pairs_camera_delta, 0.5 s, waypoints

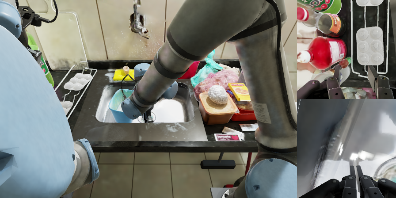R -8 133 898, 5 82 57, -35 -52 78, 4. L -425 -109 618, -26 55 80, 95 30 11, 45. Camera 613, -2 -73 -68

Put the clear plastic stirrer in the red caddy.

R: position x=-1 y=-19 z=-9 rotation rx=-0.1 ry=-0.1 rz=+0.1 grip=-4 | L: position x=+0 y=+0 z=+0 grip=+1
